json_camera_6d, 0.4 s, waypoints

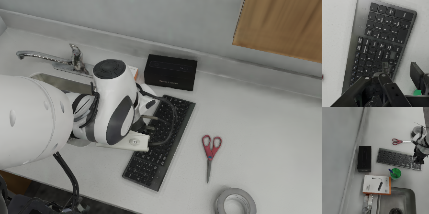R -75 103 863, 9 54 83, -98 -8 16, 33. Camera 911, 0 -54 -84
{"arm": {"position": [-0.075, 0.103, 0.863], "rotation": [-0.150, 0.837, -0.527, -0.984, -0.076, 0.160], "gripper": 0.033}}

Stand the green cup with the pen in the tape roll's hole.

{"arm": {"position": [-0.178, -0.016, 0.955], "rotation": [-0.096, 0.837, -0.539, -0.984, 0.002, 0.178], "gripper": 0.033}}
